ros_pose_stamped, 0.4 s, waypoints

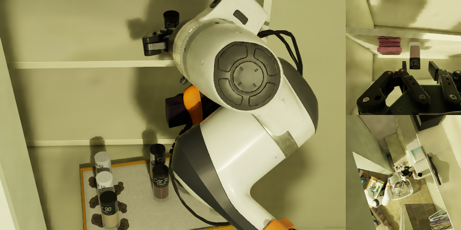R 720 -450 1059, 80 -47 -38, 50 87 -1, 47. Camera 169 65 1504, 57 -52 -63, -68 -74 -1
pose: {position: {x: 0.7199, y: -0.4499, z: 1.0595}, orientation: {x: 0.213, y: 0.801, z: -0.148, w: 0.539}}
gripper: {position: 0.0466}

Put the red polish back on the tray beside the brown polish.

pose: {position: {x: 0.7669, y: -0.4762, z: 1.0528}, orientation: {x: 0.213, y: 0.802, z: -0.145, w: 0.539}}
gripper: {position: 0.0468}
